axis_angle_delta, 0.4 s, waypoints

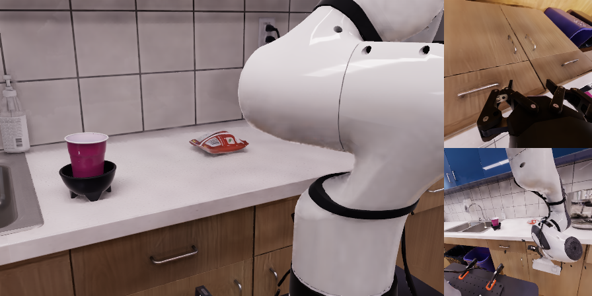R 421 -286 106, 67 41 -62, -23 91 35, 87. Camera -309 310 568, 85 -44 -29, -46 -89 0

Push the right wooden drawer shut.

done
